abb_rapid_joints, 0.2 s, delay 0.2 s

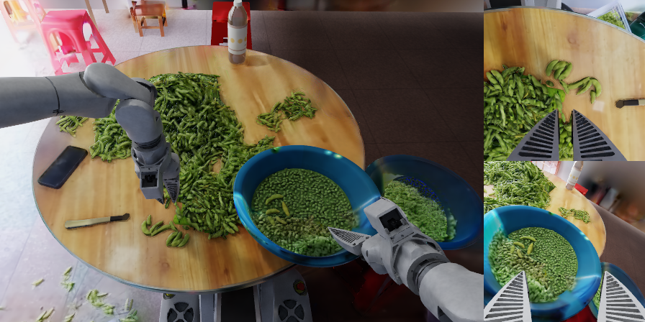R joints -139 -62 65 -168 114 -64 -56, 363 -259 231, 76 2 -65, 34 -86 37, 119. L joints -27 42 129 -91 8 -40 -56, 499 189 103, 3 -1 -100, -7 100 -1, 21. Camera 37 20 825, 63 -4 -77, -3 -100 3
T_ROB_R: MoveAbsJ [-138.9,-62.0,65.2,-167.9,114.4,-63.5,-56.2], vmax, fine, tool0;
T_ROB_R: g_MoveTo 118.5;
T_ROB_L: MoveAbsJ [-27.1,41.8,129.2,-91.4,7.6,-39.8,-55.6], vmax, fine, tool0;
T_ROB_L: g_MoveTo 20.6;

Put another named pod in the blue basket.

T_ROB_L: MoveAbsJ [-22.9,43.6,130.2,-85.9,14.7,-45.7,-50.2], vmax, fine, tool0;
T_ROB_L: g_MoveTo 22.1;
